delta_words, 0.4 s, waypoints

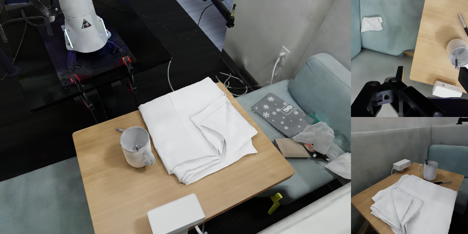R -298 272 418, -6 97 -22, 82 18 54, 78. Camera 717, 0 79 61, 100 0 0

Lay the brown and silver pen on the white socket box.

R right 28 down 66 away 9 tipaway 1 ccw 7 tipleft 1 close 10
